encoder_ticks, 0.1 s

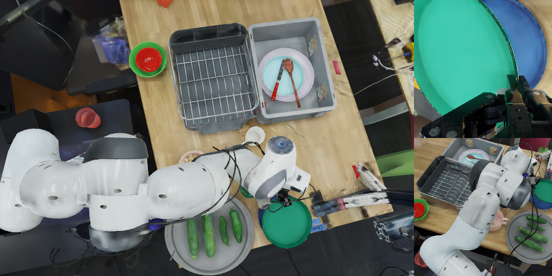R joints -18 45 10 -93 -57 138 25, 697 -200 119, 12 -49 -86, -8 86 -50, 6. Camera 442 -86 1114, 3 15 -99, 98 -18 0
1841,2564,2159,990,1397,3617,2334,6

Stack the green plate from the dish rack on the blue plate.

1859,2593,2137,1004,1377,3648,2357,0
